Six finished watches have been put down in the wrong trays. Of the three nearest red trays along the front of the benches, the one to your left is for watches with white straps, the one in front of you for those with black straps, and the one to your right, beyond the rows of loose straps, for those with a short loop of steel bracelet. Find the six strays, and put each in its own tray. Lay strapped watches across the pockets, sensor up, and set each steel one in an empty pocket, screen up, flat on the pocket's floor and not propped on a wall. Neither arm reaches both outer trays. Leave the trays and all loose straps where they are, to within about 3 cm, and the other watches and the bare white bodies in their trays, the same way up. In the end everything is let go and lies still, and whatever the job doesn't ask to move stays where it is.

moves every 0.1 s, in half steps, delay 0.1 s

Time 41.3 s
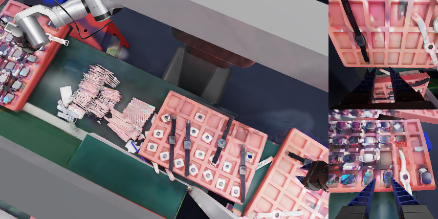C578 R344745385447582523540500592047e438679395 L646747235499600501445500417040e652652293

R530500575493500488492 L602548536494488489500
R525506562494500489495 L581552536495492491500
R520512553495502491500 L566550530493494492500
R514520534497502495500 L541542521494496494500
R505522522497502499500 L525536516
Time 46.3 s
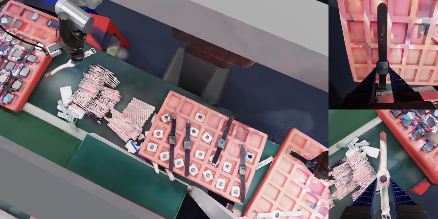C578 R399740355462588473442500581036e459681425 L661754241508599494442500419037e656648298

R592500422500454500490 L440456485499534498490
R592500422500452500490 L433464486497536499490
R591500421500452500490e488512482 L428472489497538499490
R591498421498454501490e484514475 L423482492499538498490
R594498421497454499490 L422486490499538498490
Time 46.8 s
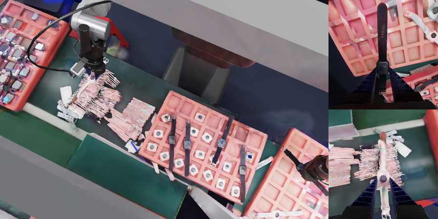C578 R423741336476589460414500550036e456682421 L643745238508599490419500441037e654640296

R595498423499452498490 L419494494497536499490
R595498423500454500490 L417500498497536499490
R597498427498454501490 L416502505498534501490
R598496428498452501490 L415502508498534501490
R599498435500452500490 L418502513497536499490
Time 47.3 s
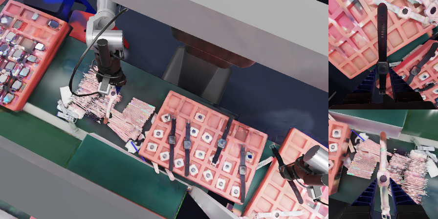C578 R447741318495589454401500511036e450685410 L623744238505599486405500469037e653645293

R602498436500452500490 L417502515498536501490
R607498446500454500490 L420502521498536501490
R611496453498454501490 L421502523498536501490
R616496466497452499490 L421502531498536501490e489540492
R617498477499452498490 L422500533498536501490e489542492
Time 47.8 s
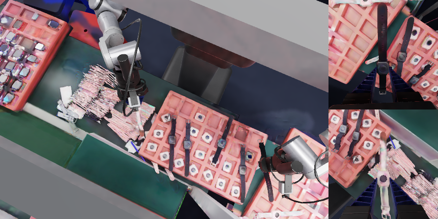C578 R475741305514589456405500468036e446691392 L603745243500599483400500501037e650652290

R619498488500454500490 L425504538496536502490
R620496494498454501490 L431510540496536502490
R620498503500452500490 L441520546500534500490
R619502510500452500490e513510432 L446522539498530501490
R615516510498452501490e516510437 L456526536499528503490
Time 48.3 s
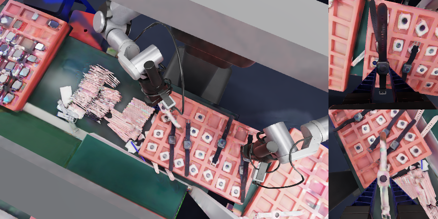C578 R506741305531589467426500432036e450696376 L587748253494598482405500530037e647661289

R611532512498452501490 L464530531499526503490
R591546512500458500490 L477532521499516503490
R571556509498464501490 L485532515501510502490
R542550507493478504490 L493528508500506500490
R526540506491486505490 L496526505
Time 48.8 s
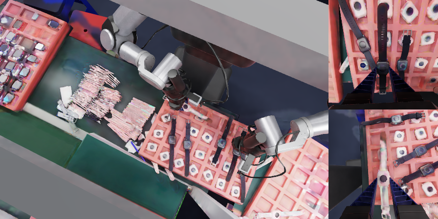C578 R526752307539589475453496412036e456700367 L582755258490598482410499543037e646667289

R514536504495494503490 L496524502
R506534503 L499522503
R504526503 L501518502
R503520501 L501516502
R502510499500498500514 L500510500500502500514
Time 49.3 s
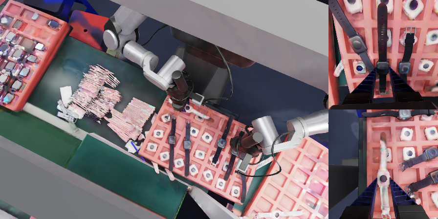C578 R528759308538589474456493411036e457701369 L581759258490598482410499543037e645670290

R501504502502498499512 L498504501500502500505
R501502502502500499508
hold
hold
hold
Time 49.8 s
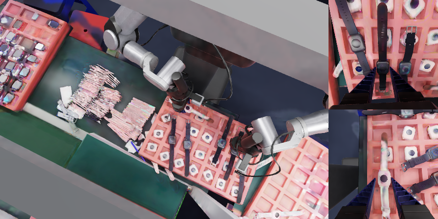C578 R528760308539589475456494410047e457701369 L581760258490598482410499544042e645670290

hold
R502490499 L500490500
R502480499 L500480500
R502464499 L499466498500500500506
R502456499 L498456496500500500506
R501472497 L497472495
R503490496 L498490496e503504505
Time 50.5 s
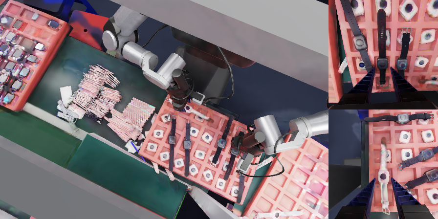C578 R528753308539589475456494411047e457701367 L581753258491598483410499544047e645667289

Le502508508
hold
hold
hold
R484486495504502498500 L494490506498510501500
R468470488508506493500 L486480512498522501500
